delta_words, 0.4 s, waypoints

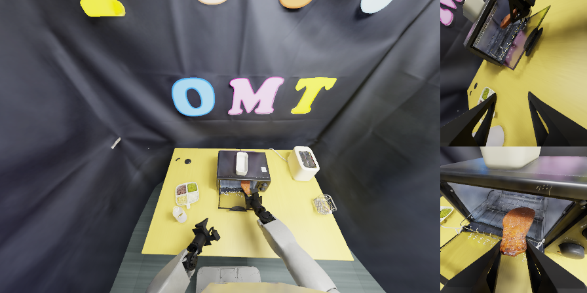R 176 884 380, -27 40 87, 96 2 29, 41. L -65 873 195, 37 49 79, 46 64 -62, 57. Base. Camera 995, 0 75 66, 100 0 0

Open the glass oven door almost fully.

R left 7 down 6 away 37 tipaway 1 close 41 L left 39 up 1 near 15 ccw 6 tipright 10 open 1 B500500500
